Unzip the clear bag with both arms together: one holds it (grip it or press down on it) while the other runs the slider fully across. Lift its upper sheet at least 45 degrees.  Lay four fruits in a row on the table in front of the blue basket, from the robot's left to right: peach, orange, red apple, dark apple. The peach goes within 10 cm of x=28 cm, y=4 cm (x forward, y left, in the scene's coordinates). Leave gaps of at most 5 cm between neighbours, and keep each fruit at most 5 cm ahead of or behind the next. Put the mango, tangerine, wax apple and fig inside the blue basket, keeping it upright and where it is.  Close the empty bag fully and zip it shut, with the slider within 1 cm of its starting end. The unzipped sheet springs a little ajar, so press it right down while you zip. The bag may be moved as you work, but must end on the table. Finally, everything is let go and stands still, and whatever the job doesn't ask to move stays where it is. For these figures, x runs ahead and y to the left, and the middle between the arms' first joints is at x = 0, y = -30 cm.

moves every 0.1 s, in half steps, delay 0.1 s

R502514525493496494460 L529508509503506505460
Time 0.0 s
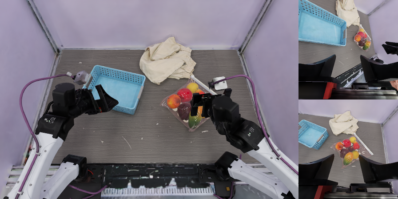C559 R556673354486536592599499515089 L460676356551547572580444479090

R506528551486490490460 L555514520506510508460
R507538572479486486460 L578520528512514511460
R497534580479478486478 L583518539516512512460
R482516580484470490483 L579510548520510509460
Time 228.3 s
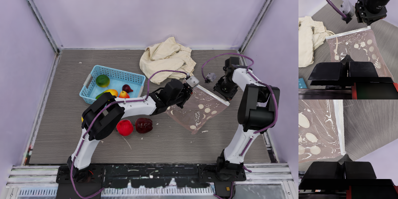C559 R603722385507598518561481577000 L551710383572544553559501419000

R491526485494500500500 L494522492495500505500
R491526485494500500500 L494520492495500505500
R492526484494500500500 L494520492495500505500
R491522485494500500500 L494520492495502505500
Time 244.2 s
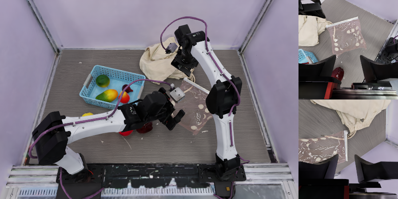C559 R554695410507594532558470575059 L528691352571550550557501418089

L478484480
L483484484
L486486488
L488488491
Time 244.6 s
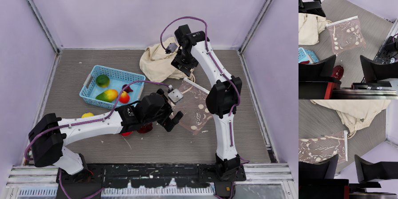C559 R554695410507594532558470575059 L527690351571550550557501418089

L489490493
L489490493
L489488493
L491488494
L495490495
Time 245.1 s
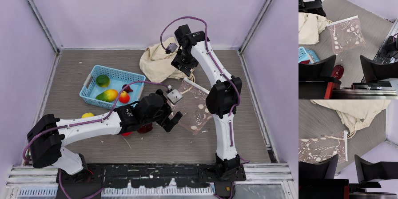C559 R554695410507594532558470575059 L525690350571549550557501418089

hold
L500504500
L500506500
L500504500
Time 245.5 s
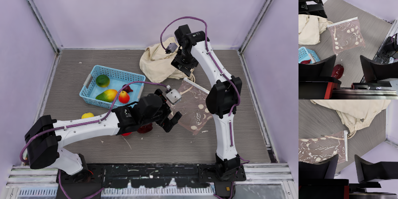C559 R554695410507594532558470575059 L525688350571548551557501418089

L500504500
L502504500
hold
hold
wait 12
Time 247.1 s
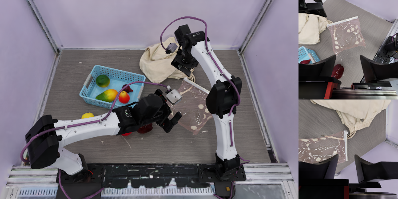C559 R554695410507594532558470575059 L525689350571549551557502418089

done
